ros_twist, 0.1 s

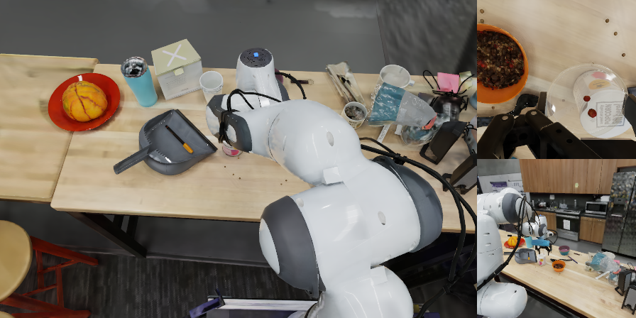R 548 146 137, 1 2 -100, -26 96 1, 78. Camera 24 171 1027, 45 1 -90, -1 -100 -1

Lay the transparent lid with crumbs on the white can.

twist: {linear: {x: 0.028, y: 0.084, z: -0.034}, angular: {x: 0.01, y: 0.02, z: 0.11}}
gripper: {position: 0.062}
